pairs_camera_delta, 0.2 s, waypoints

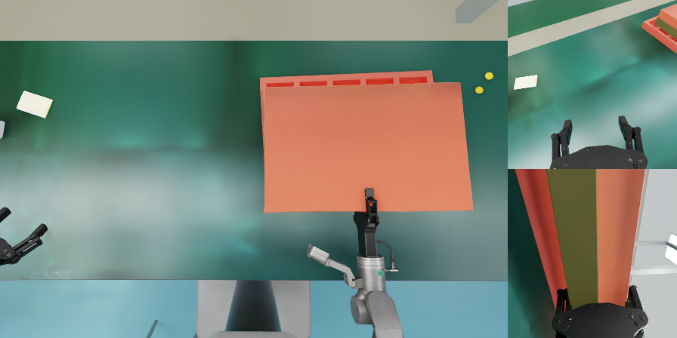R 253 58 649, -3 -99 11, -2 -11 -99, 60. L -437 100 531, 31 -67 68, 92 38 -5, 72. Camera 735, 0 -11 -99

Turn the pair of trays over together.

R: position x=-2 y=-2 z=+4 rotation rx=+0.2 ry=-0.7 rz=-0.3 grip=-41
